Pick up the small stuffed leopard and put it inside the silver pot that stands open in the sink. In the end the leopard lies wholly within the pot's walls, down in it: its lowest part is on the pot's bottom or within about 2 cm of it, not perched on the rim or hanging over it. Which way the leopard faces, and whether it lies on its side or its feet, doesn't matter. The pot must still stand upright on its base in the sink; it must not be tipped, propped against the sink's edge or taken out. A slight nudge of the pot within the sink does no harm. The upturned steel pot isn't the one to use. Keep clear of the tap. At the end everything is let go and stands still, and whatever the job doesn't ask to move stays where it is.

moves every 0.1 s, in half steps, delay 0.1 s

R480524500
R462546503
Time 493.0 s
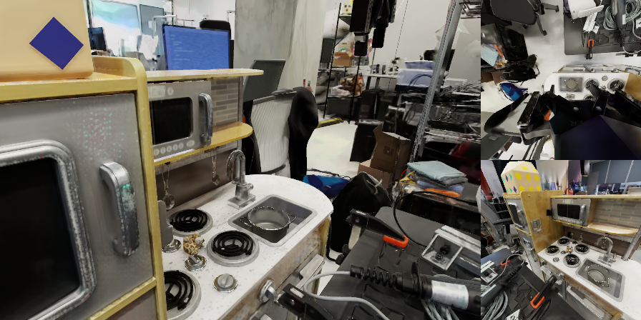C521 R566502399514598515435520427089e612403289

R444566503
R432580503
R428584504
R428582506
R428578504
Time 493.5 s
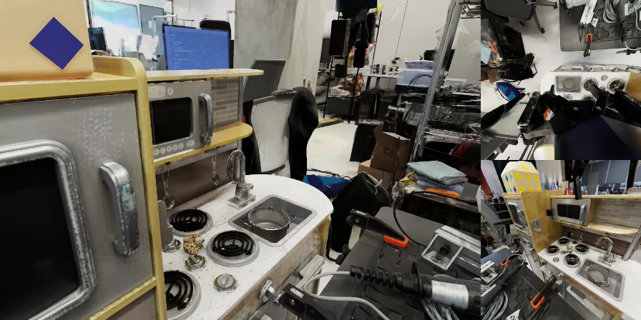C521 R556513398514598514436520426089e607403296

R428576506502502504500
R428572506
R428572508504502508500
R426572508504502510500
R424572506504500510500
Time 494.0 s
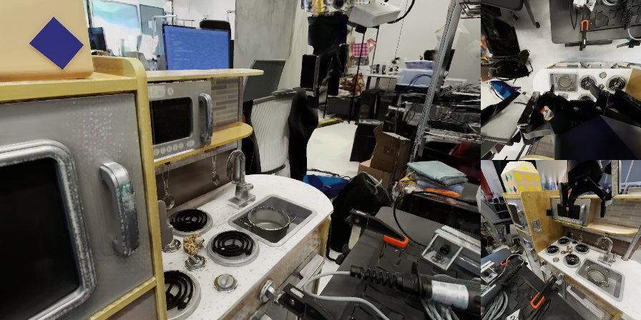C521 R545528398512598515436519426089e598405304

R424572504504500512500
R422572502504500512500
R422572502504500514500
R422572500502500514500
R420572500502500514500
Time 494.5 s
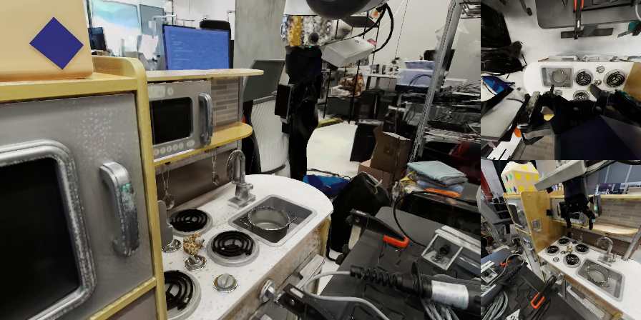C521 R532541396505598518436517425089e590409312

R420572500502500516500
R418572500504500516500
R418574498504500518500
R420574498504500516500
R420574498504500516500
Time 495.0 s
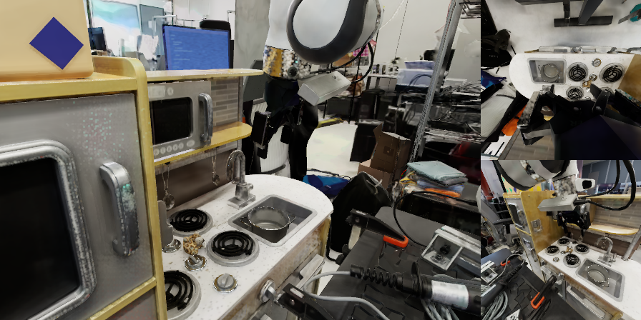C521 R521553395497598520437514424089e582414318

R420574498504500516500
R420574498504500518500
R420576498504500518500
R420576498504498516500
R420576498504498516500
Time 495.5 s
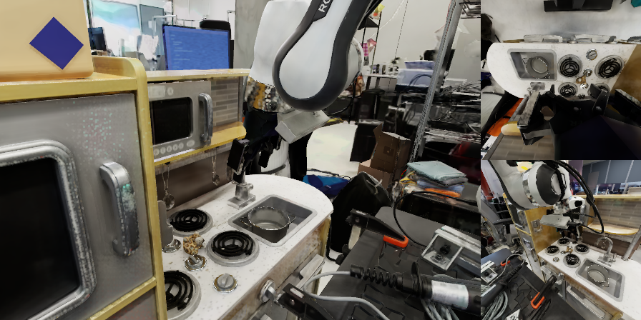C521 R507568392486596522437509423089e571424325

R420578500504498516500
R420578502504500516500
R422580502504500516500
R422582504504500516500
R424582506504500514500
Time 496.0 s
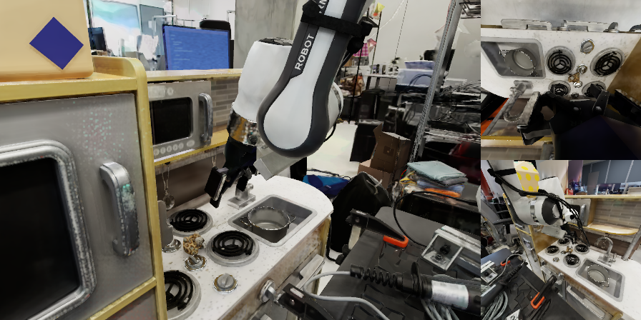C521 R494582389477594523439505421089e560435330

R428578508504500514500
R444560511504502510500
R452554515502502510500
R460546517502502508500
R464540519502502508500
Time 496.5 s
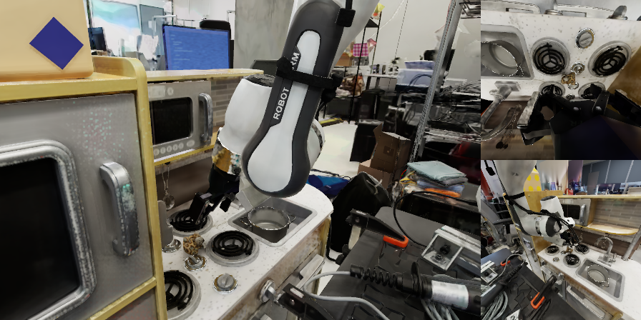C521 R485594388471593524440502420089e553448333

R466536515502504508500
R468530513502504508500
R472526511502504508500
R474522509500502506500
R476520509500502506500
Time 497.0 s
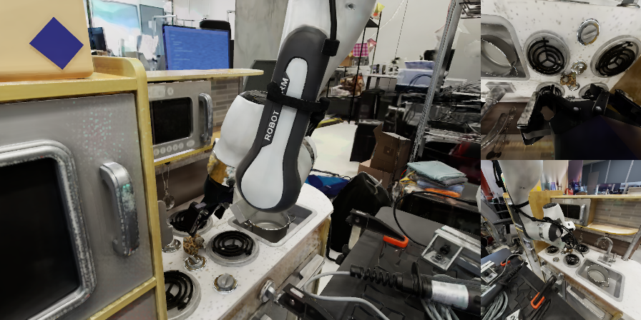C521 R482600390469592525440502420089e550455335

R476520509500502506500
R478518508500504506500
R482514506500504506500
R486510506500504506500
R488506506
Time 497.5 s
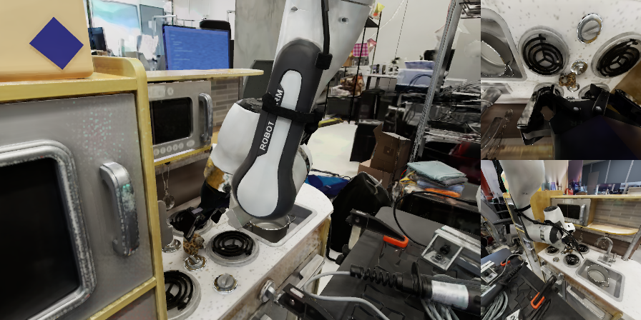C521 R480603390468591525441501420089e549458336

R488502506
R488500506
R490500504
R492502504
R496502502
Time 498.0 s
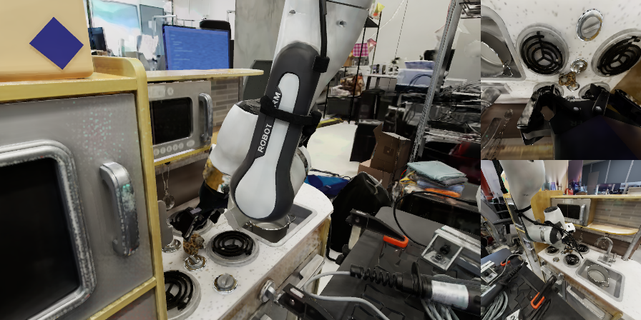C521 R479603390467591525440500420089e549459336

hold
hold
hold
hold
hold
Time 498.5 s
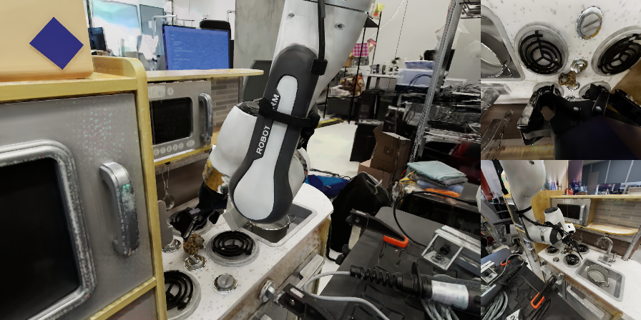C521 R478603391466591525439500421089e549460336

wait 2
R494516510502496500500
R488534520502494500500
R483548524502492500500
R481554524502490500500
R482552522502488500500
R486538516504488498500
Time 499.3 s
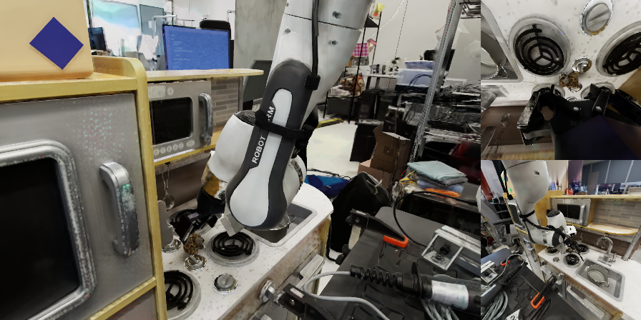C521 R477608393465590525439499421089e549465338

R486532514504490498500
R486526510504490498500
R486522508502490498500
R488522506502490496500
R492524506502490496500
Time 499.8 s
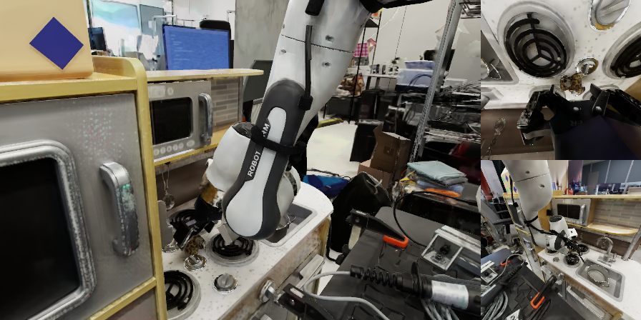C521 R474613395464590525440499420089e549472340

R494524506502492496500
R494522506502492496500
R496518504502492494500
R498512502502492494500
R500508502500492494500
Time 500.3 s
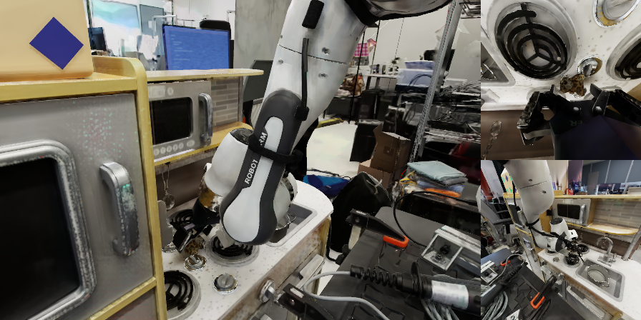C521 R473616396463589526441499420089e548475341

R502506500500492494500
R502506500500492494500
R504506500500492494500
R504506500500492494500
R502504500500494496500
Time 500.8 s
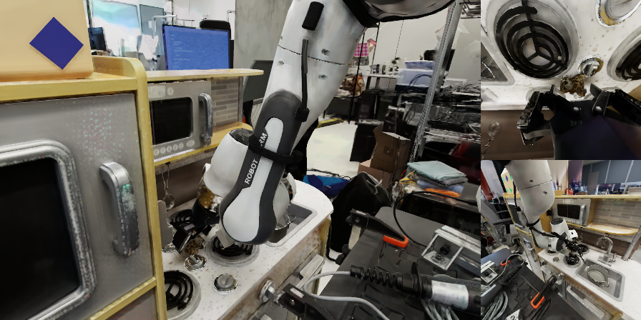C521 R473616396464590525442499418089e549476341

hold
hold
hold
hold
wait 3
R500500500500502500460
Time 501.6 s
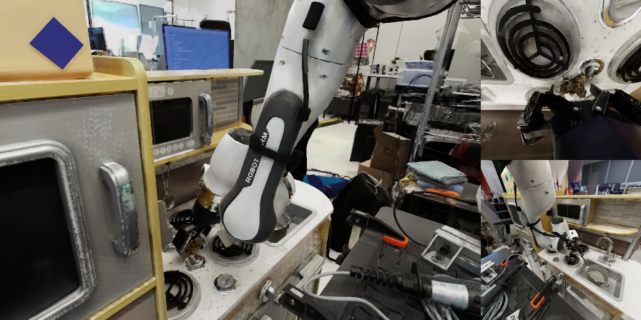C521 R473617396464590524444500417089e549476342

R500500500500502500460
R500500500500502500460
R500500500500502500460
R500500500500502500460
R500500500500502500460
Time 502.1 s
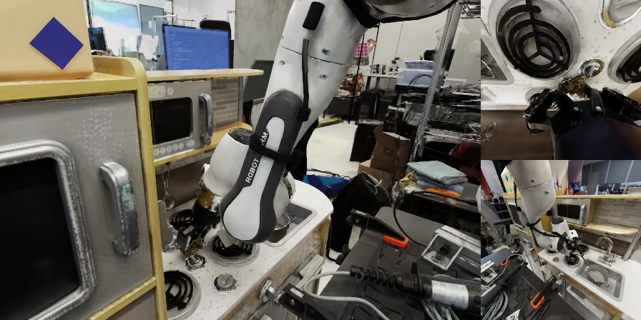C521 R473617396464590524444500417053e549476342

R500500500500502500460
R500500500500502500460
R500500500500502500460
hold
hold
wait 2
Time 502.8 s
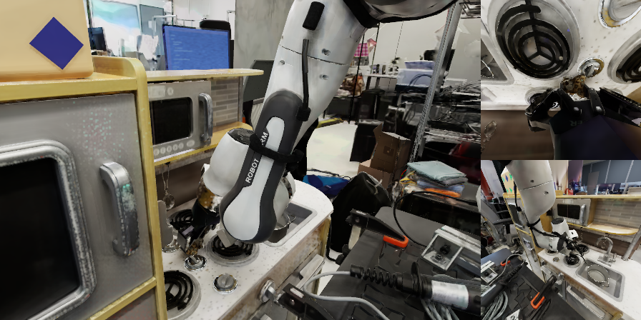C521 R473617396464590524444500417049e549476342

hold
hold
hold
hold
hold
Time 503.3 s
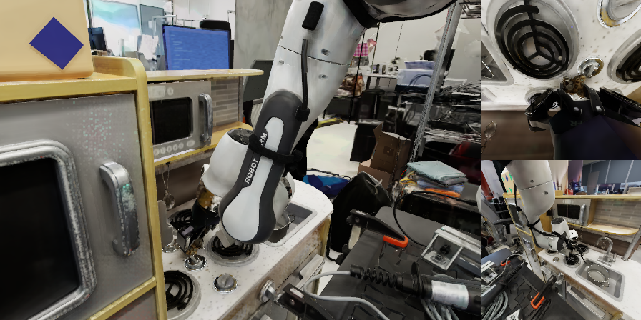C521 R473617396465590524443500418049e549475341

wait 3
R514466490
R528432479
R558408487
R584390494500502498490
R600408512496506492490
R607430526494510488490
R601454528492512486490
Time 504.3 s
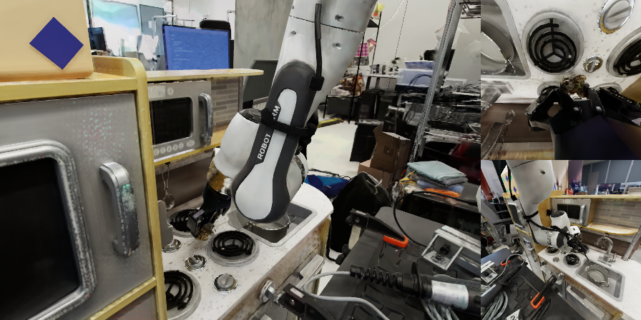C521 R481606399467591526441502420049e552464341

R595472534490514484490
R587482536488516482490
R579486536488516484490
R575488542486520484490
R571490550484522484490
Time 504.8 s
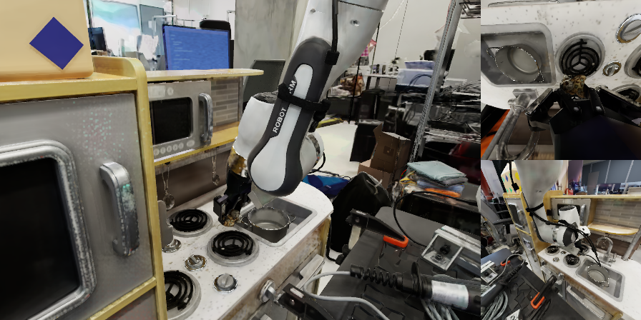C521 R498604409479595525432504426049e558458345

R563490553484522486490
R559492555482522488490
R557494557480522490490
R553496553480522492490
R553502559480520494490
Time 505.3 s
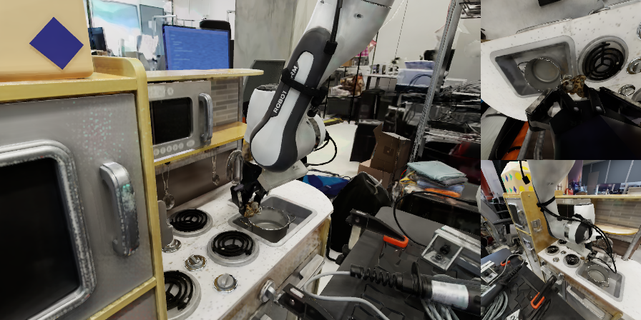C521 R510604419492598519423506436049e563457349

R549510559480518494490
R543516555480514496490
R527518541484508498490
R519524534488506500490
R513528526488504502490
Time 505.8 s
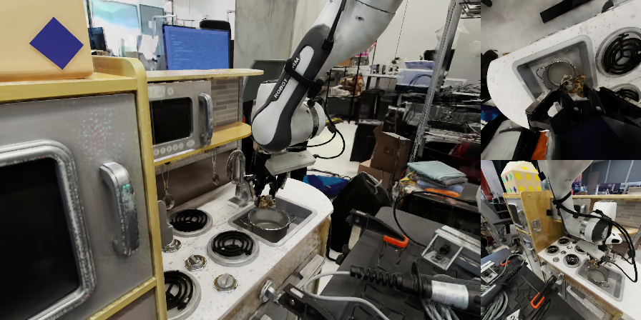C521 R522604430500600509414505449049e570461354

R508530522488502502490
R506526522490500504490
R506522522492498504490
R506518520492498504490
R506516516492498504490
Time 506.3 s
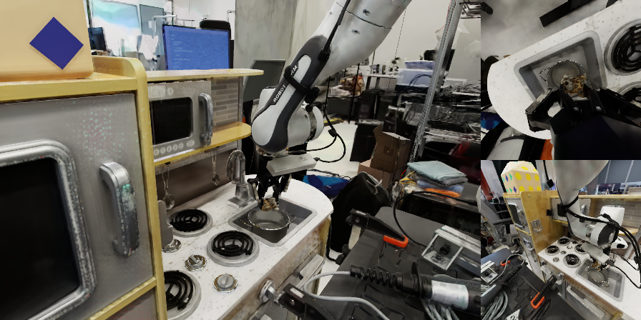C521 R525609434502600504412503452049e571466357

R504514516492498504490
R504512516492498504490
R502510512494498504490
R500506510494496504490
R498504506496496504490
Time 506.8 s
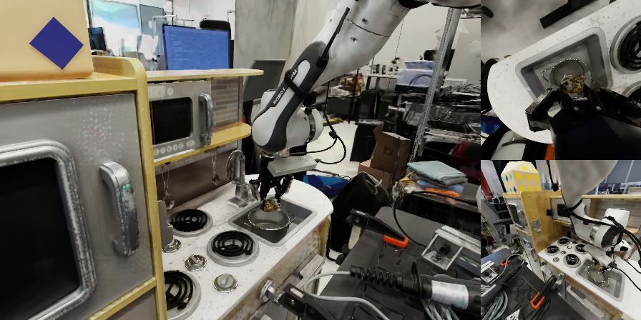C521 R527611436502600502411503454049e572470358

R496502504496494504490
R496502502496494504490
R498500502496494504490
R498500502496496504490
hold
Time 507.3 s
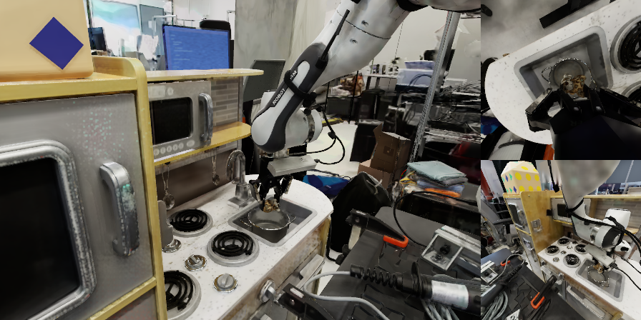C521 R527611436501600501412502453049e573471359

hold
hold
hold
hold
hold
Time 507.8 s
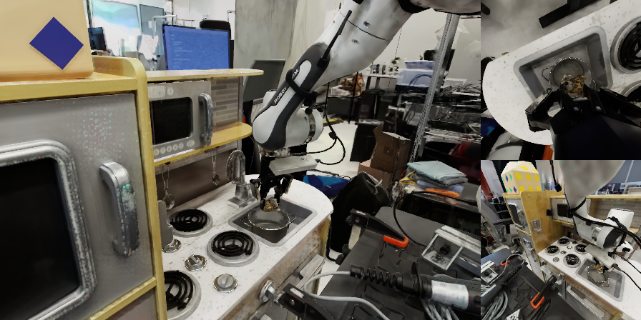C521 R527611437500600500412500452049e574471359

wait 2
R504522500
R506544500
R506562500498500500490
R504566502
R502560508
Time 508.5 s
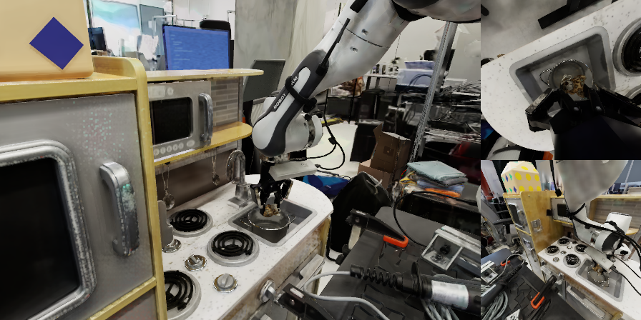C521 R527616435500600499412499452049e574475360

R500540510
R500530514
R498524514
R500522512
R500522508
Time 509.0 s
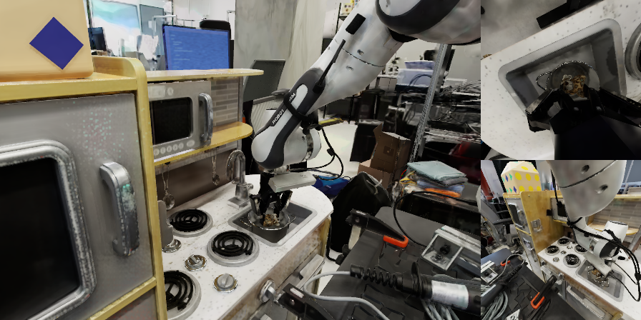C521 R527624435500600498412499452049e573482360

R500522508
R500522508
R500522508
R500516506
R500510506
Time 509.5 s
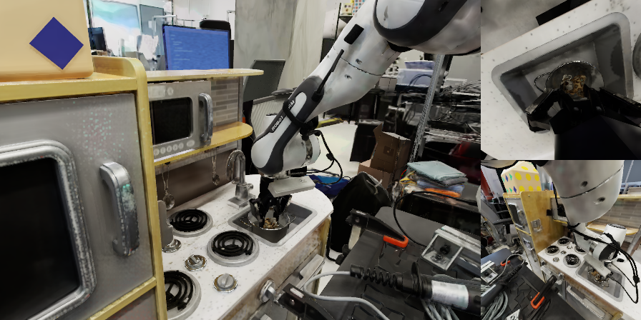C521 R527627435500600498412499452049e573485360

R500504506
R500502506
R500500506
R500502504
hold
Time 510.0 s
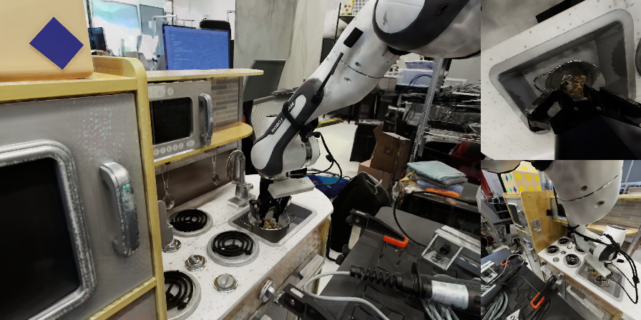C521 R527628436500600498412499452049e573487360

hold
hold
hold
hold
R502498502502500500515
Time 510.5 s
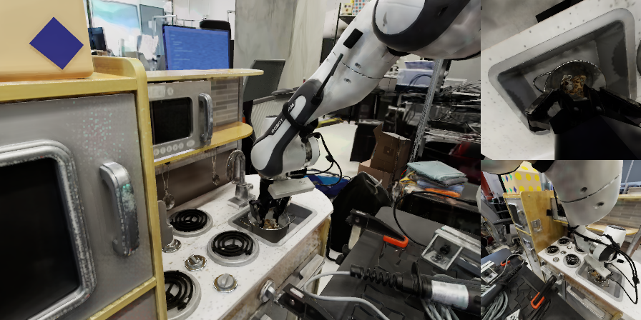C521 R527628436500600498412499452049e573487360

R502498502502500500515
R500498502502500500515
R500498500502500500509
R498496500
R500496500
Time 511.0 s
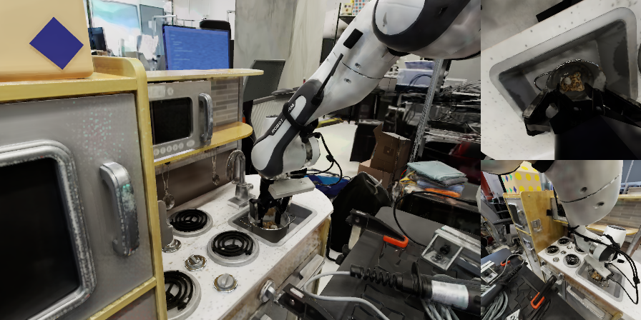C521 R527628436500600499412499452064e573487360

R500486498
R502476498
R502448496
R504422494
R506384490
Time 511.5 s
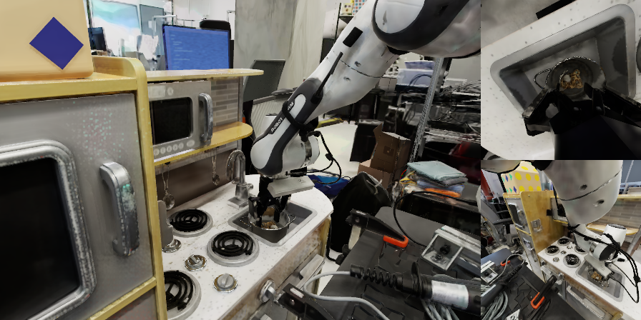C521 R526626438499600500412500452064e573485360

R510356486
R514338478
R519330470492502498500
R523374461490502496500
R525420459490500496500
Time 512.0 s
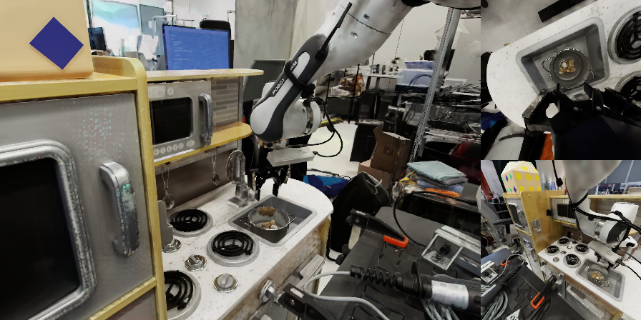C521 R524603441498600503412500452064e574469359

R525464459490500496500
R521490462490500496500
R519496468492500496500
R515494474492500498500
R512488482
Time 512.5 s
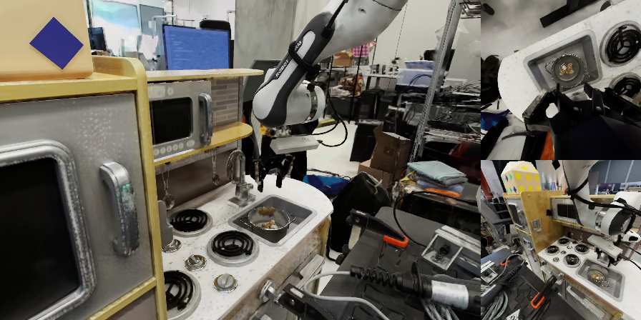C521 R526598438499600501412500452064e575461357

R506484488
R500486494
R496492496
hold
R498506500
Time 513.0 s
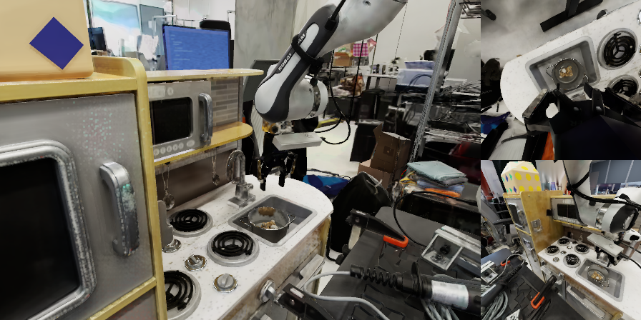C521 R528595436499600499412499453064e576458357

R500506502
R500506504
R500504506
R500504506
R498504506
R498504506
R498504506
R498504506
R498504506
R498504506
R498504506
R498504506
R498504506
R498502504
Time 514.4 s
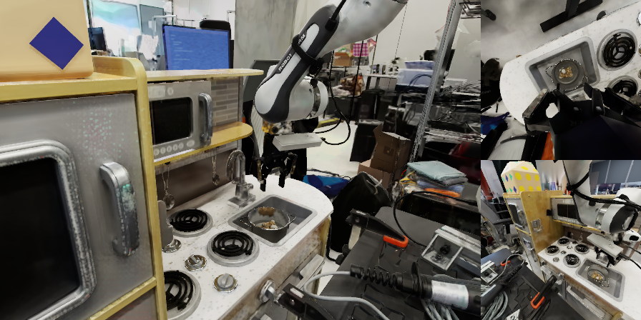C521 R528596436499600498412499452064e576458357

hold
hold
hold
hold
hold
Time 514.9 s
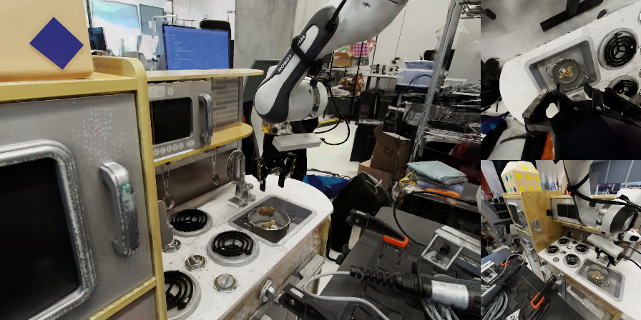C521 R528596436499600498412499452064e576459357

done
